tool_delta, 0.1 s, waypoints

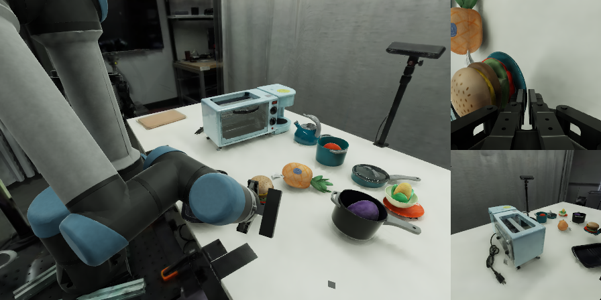R 55 428 435, 28 71 65, -29 71 -65, 5. Camera 512, -2 50 87, 100 5 0

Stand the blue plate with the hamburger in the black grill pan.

R323461540505460462495
